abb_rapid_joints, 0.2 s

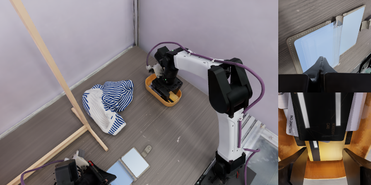R joints -18 121 91 -57 0 -14, 360 -427 28, 6 -2 -100, -7 -100 2, 53. L joints -31 110 63 -14 32 -37, 286 7 31, 7 -67 -74, -7 -74 66, 0. Camera 148 6 759, 38 -39 -84, -71 -70 0
T_ROB_R: MoveAbsJ [-17.6,121.0,91.4,-56.7,0.4,-13.8], vmax, fine, tool0;
T_ROB_R: g_MoveTo 53.0;
T_ROB_L: MoveAbsJ [-30.6,110.3,63.4,-14.1,32.4,-36.8], vmax, fine, tool0;
T_ROB_L: g_MoveTo 0.0;

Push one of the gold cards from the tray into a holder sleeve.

T_ROB_R: MoveAbsJ [-17.6,118.0,98.2,-65.0,0.0,-14.1], vmax, fine, tool0;
T_ROB_R: g_MoveTo 47.0;
T_ROB_L: MoveAbsJ [-30.6,110.4,63.0,-15.2,30.9,-36.6], vmax, fine, tool0;
T_ROB_L: g_MoveTo 0.4;
